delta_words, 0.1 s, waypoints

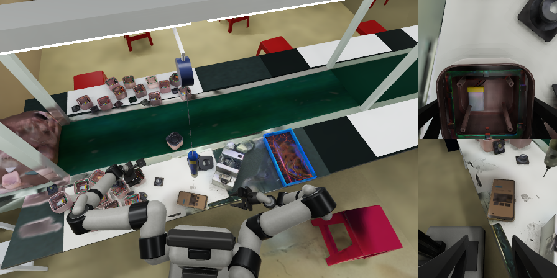R 131 1111 322, -86 50 6, 6 -1 100, 45. L -396 1242 493, 22 96 14, 55 0 -84, 83. Camera 1304, 1 86 51, 100 -2 0

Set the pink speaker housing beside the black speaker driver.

R right 0 tipaway 0 open 1 L up 10 tipaway 0 close 10
